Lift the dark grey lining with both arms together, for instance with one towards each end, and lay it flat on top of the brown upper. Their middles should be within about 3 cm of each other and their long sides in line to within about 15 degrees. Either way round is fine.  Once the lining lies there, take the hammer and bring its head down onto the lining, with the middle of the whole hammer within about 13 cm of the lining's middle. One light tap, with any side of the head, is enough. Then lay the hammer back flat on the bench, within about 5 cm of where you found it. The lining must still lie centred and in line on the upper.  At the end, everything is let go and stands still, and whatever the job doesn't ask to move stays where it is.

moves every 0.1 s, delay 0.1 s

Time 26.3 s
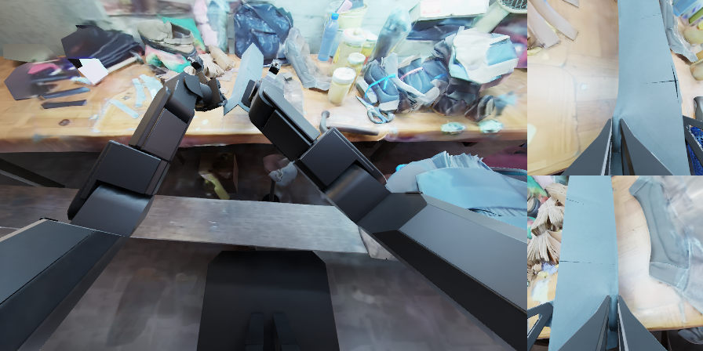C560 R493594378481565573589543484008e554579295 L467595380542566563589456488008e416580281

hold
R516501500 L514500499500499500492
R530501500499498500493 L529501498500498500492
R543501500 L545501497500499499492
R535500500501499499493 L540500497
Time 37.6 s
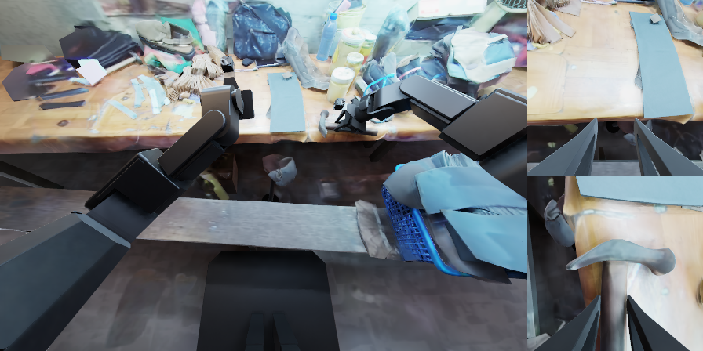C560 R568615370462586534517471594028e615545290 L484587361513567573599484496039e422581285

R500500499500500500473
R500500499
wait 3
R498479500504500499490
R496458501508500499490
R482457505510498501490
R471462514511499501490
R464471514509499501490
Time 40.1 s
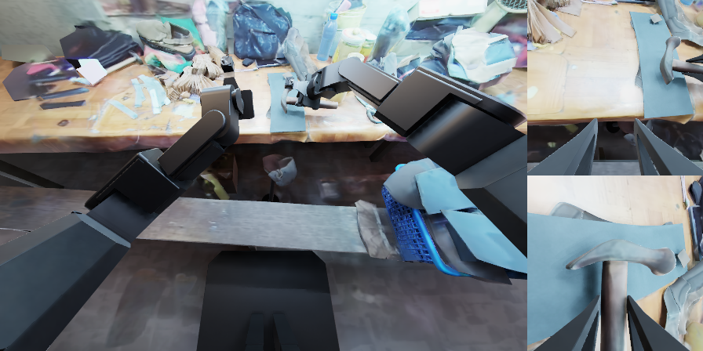C560 R532605394466577554514447584028e588547307 L484587361513567573599484496039e422581285

R494483518504500500490
R495484517503501500490
R494482516503501500490
R492480516504500501490
R493481515504500501490
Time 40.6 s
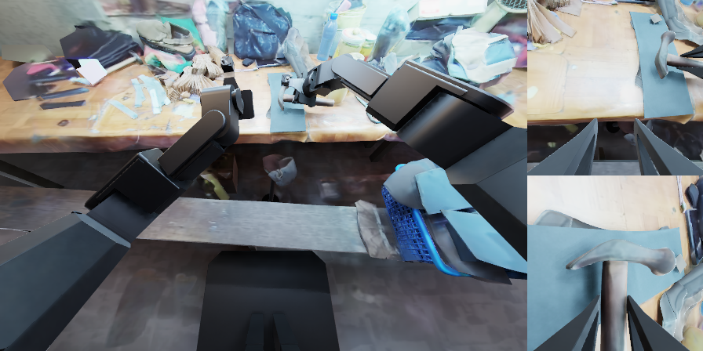C560 R529604398466576555514446583028e583545309 L484587361513567573599484496039e422581285

R495482513503500500490
R497482511503500500490
R497482510503500500490
R497481510503500501490
R497481510503500501490
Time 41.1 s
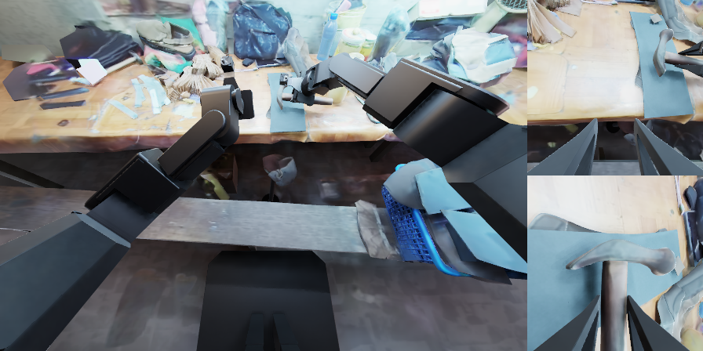C560 R529605399467576555514446583028e581544310 L484587361513567573599484496039e422581285

R497481510503500501490
R496484507
R497492503
hold
hold
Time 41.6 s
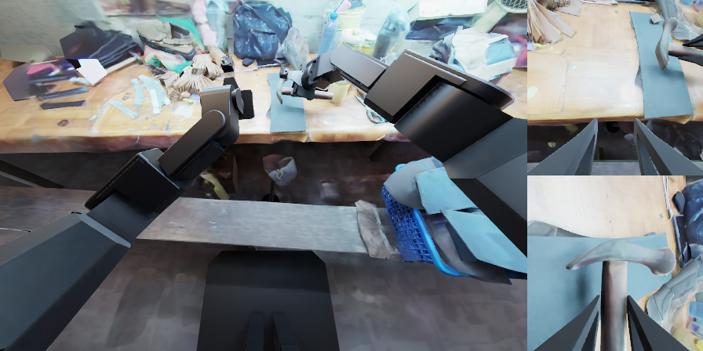C560 R528600401466575557514444582028e580542311 L484587361513567573599484496039e422581285

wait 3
R500510500499500493490
R501520500498500486490
R499525499496500483490
R500523500496500483490
R503513503498500489490
R506513501499501494490
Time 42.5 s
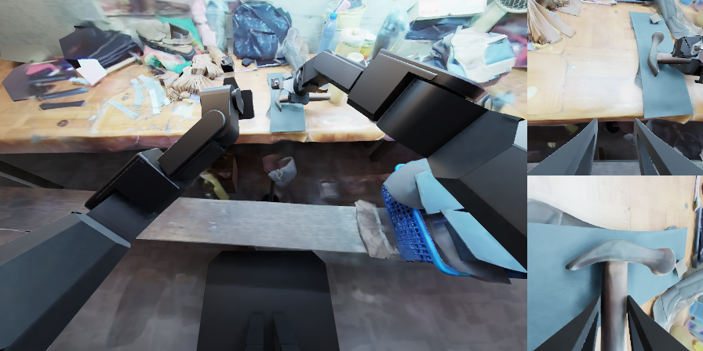C560 R526607402481582555503445583028e571541313 L484587361513567573599484496039e422581285

R510513497498501497490
R510512496498501497490
R509499497499501501490
R508489496500501506490
R515488484498501508490
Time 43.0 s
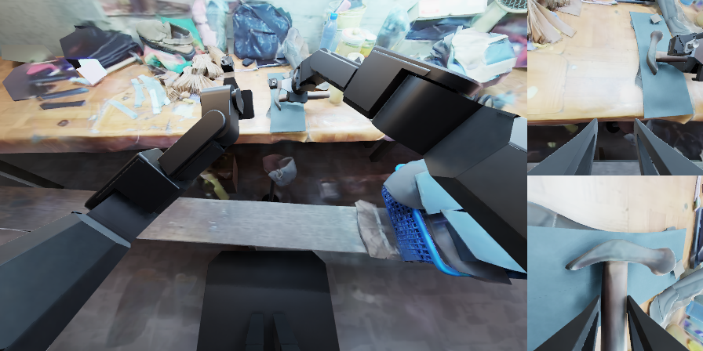C560 R526606402482582555502445583028e571540313 L484587361513567573599484496039e422581284

R525490474497501508490
R527495467496500508490
R517500475496499506490
R515499476497498505490
R519496474496500505490
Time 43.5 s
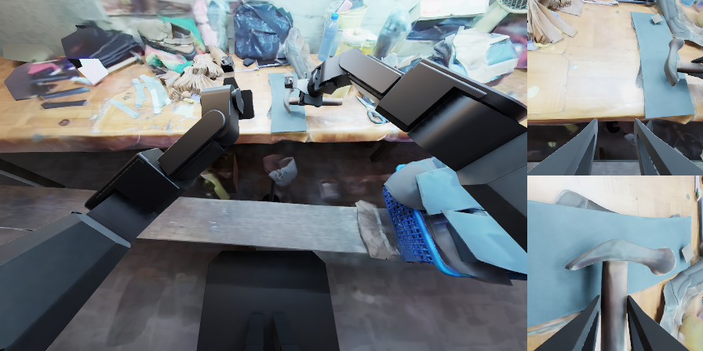C560 R535603391474583550510451586028e590545306 L484587361513567573599484496039e422581285

R527495469496500505490
R525501478497500503490
R524503478497500503490e527510480
R523501474496500504490e528509478
R529500470496500505490
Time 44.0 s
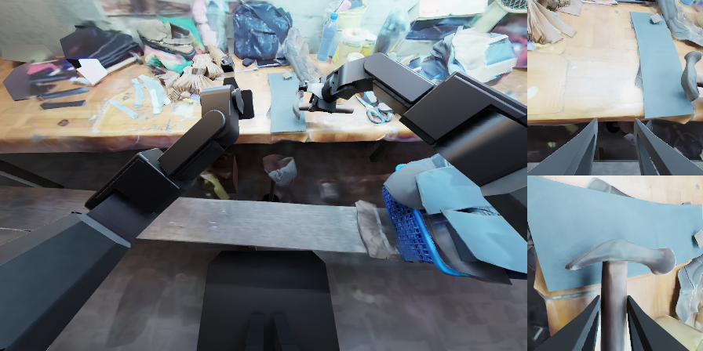C560 R543602381469584545513457589028e602548299 L484587361513567573599484496039e422581285

R527503478497500501490
R529503484496500502490
R530502486495499504490
R540504486494501503490
R538505491496503501490
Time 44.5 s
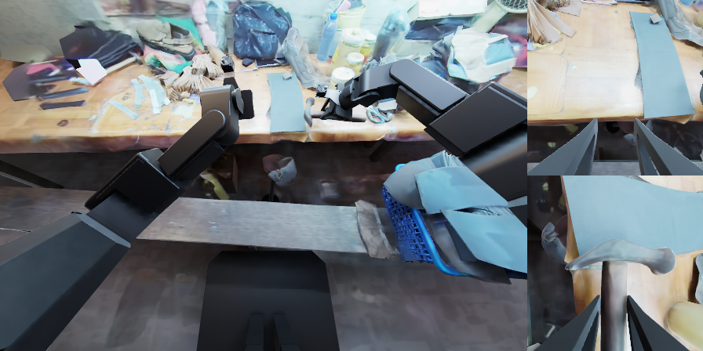C560 R554603372463585538513464592028e611548292 L484587361513567573599484496039e422581285

R530512495497503501490
R523518495497502501490
R523522493496502500490
R524521493496502499490
R522519492496502499490
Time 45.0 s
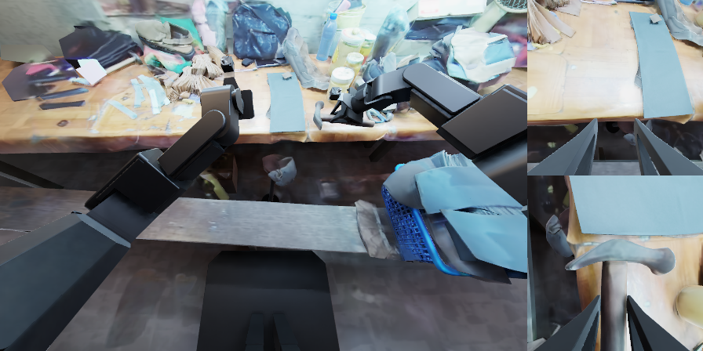C560 R562607371460584536515468593028e614548290 L484587361513567573599484496039e422581285

R521516493497502499490
R517511495498502499490
R515512495498502498490
R513513495498501498490
R512515495
